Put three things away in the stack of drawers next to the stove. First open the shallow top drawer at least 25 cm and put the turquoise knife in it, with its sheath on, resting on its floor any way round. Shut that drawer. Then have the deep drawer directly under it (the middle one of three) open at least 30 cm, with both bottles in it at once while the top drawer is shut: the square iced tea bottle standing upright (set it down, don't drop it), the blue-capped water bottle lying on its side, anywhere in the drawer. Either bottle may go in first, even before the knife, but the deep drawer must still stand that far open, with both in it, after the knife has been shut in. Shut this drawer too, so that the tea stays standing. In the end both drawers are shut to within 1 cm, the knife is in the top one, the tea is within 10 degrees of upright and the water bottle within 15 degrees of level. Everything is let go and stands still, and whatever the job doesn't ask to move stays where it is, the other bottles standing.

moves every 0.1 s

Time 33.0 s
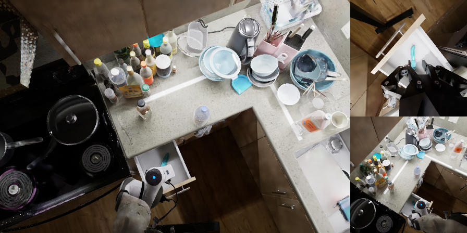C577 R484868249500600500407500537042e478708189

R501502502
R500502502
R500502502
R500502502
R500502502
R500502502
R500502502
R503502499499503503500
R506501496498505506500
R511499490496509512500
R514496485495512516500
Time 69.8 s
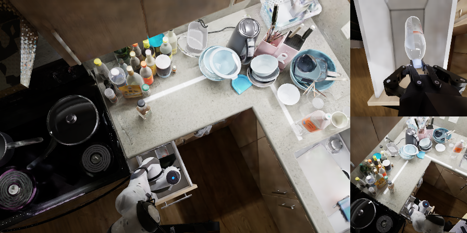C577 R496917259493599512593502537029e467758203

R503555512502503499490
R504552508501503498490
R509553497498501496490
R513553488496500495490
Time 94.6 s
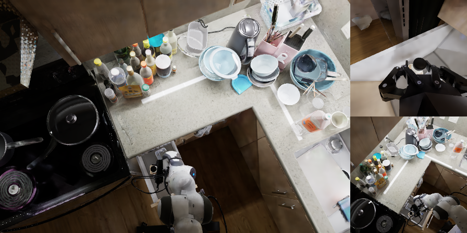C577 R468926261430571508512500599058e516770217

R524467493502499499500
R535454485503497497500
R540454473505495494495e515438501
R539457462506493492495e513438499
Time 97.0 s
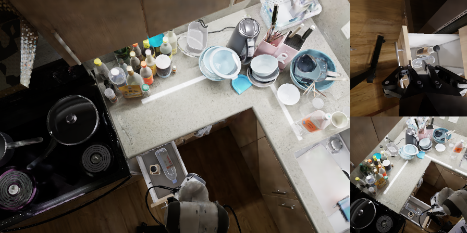C577 R502903223456588516475470592040e523734214

R505487496
R503488498
R501489499
R501490499
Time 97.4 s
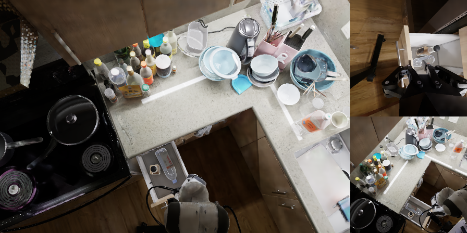C577 R503902223456588517474470592040e523732213

R501490499
R501491499
R501493500
R500496500
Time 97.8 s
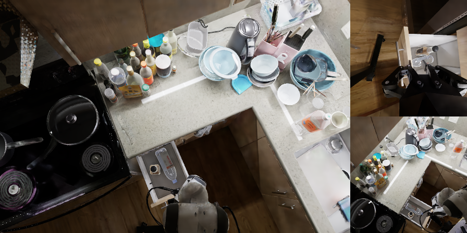C577 R503900223456588518474469591040e522730213

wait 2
R500502500
R500502500
R500502500
R500502500
R500502500
R500502500
R500502500
R500502500
R509505495501499499500
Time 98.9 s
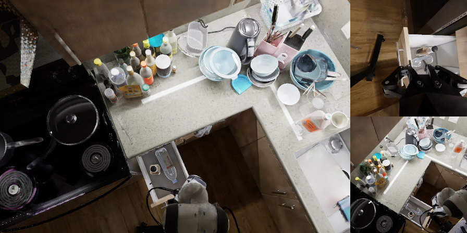C577 R503899223456588518474468591040e522730212

R517509490502498498500
R528513483503496496495
R535516477504495495495
R532516477504496495500
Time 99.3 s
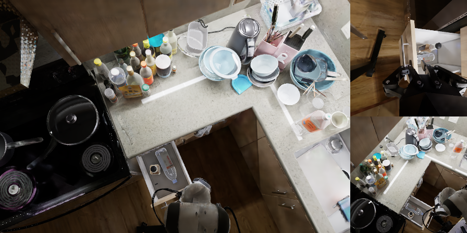C577 R511902219459589519469467589035e524732213

R527525479504496495500
R521533483504495496500
R513530488503496497500
R502536496502497498500
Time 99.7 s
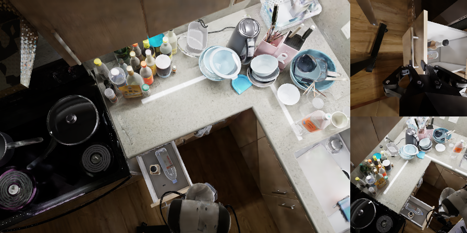C577 R518908213462590522465464586035e525738215

R493540503
R488540507500498499495
R486539508499499499495
R489530505499499500494
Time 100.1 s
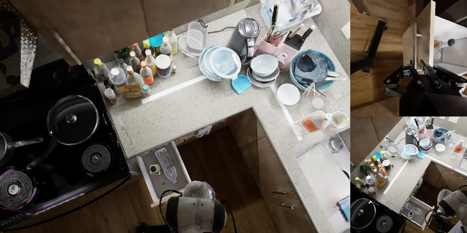C577 R516916215463590523464463586029e523745217

R493521502
R497513500
R499508500
R499505500
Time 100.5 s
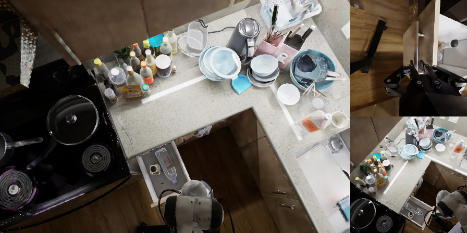C577 R514920216462590522463463585027e522750217

R499504500
R499503499
R499502499
hold
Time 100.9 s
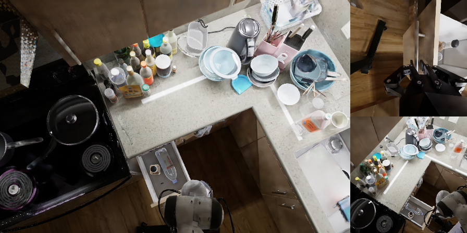C577 R514921216462590522463463585027e522751218

hold
R502499500499501500473
R502499500500500500473
R501499500500500500477
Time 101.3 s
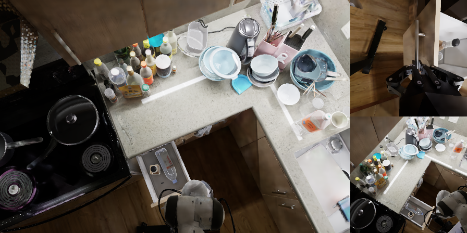C577 R514921216462590522464464586013e523751217

R500499499500500500486
R500499499500499500488
R500499499500499500488
R500499499500499500488
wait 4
R496499509502499500490
R491499520503499501490
R485499534506499502490
R479499548508499503490
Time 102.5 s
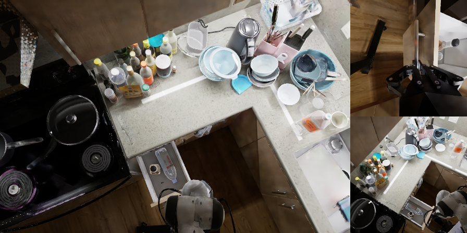C577 R514921216462590522464464586012e523751217

R477499553509500503490
R474499561510500504490
R472499565511500505490
R474499561510501504490
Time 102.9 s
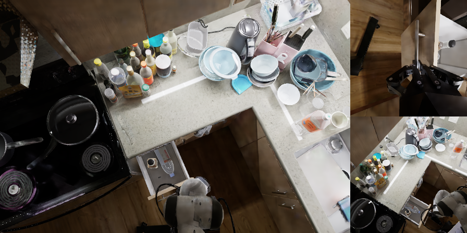C577 R509921227460588527464458583012e522751218

R474499562510501505490
R474499562510501505490
R476499557510501504490
R475499559511501505490
